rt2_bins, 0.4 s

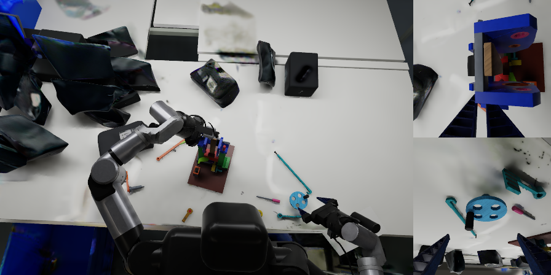R 232 -432 110, 46 24 -86, -48 88 -1, 103. L 480 55 261, 11 -50 -86, -94 23 -25, 14. Camera 55 48 1298, 38 0 -93, 4 -100 2

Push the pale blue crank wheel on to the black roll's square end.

0 126 128 125 128 131 126 0 128 128 128 128 128 128 255
